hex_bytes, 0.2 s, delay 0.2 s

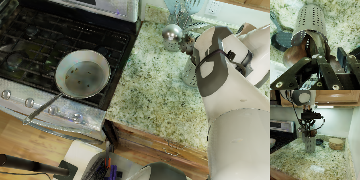R 282 678 427, -12 91 39, -96 0 -29, 30. Camera 964, 0 91 42, 100 0 0

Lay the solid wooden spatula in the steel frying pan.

8078027FC7FC7FD7EEFFF
